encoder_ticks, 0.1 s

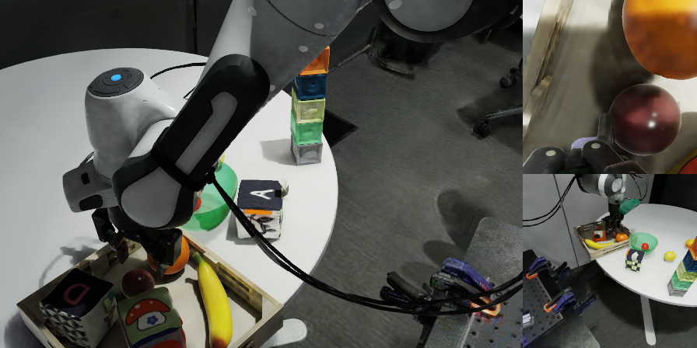R joints -1 41 9 -107 -10 149 -83, 633 93 74, 3 1 -100, -99 -14 -3, 66. Camera 149 545 830, 38 -64 -66, -86 -51 0
2039,2512,2151,834,1934,3747,1103,66

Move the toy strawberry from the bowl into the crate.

2023,2469,2148,769,1993,3806,1198,66
